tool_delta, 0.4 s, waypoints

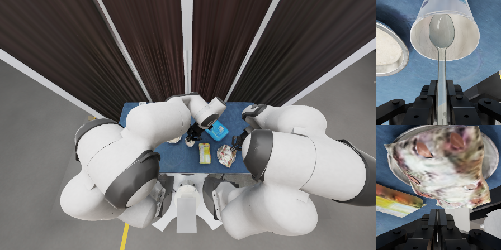R 294 798 145, -56 68 -47, 65 0 -76, 1. L -4 749 207, -50 79 -36, 58 0 -81, 8. Camera 898, -1 93 38, 100 1 0

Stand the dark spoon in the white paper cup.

R500500499500500500499 L510497519500498500492
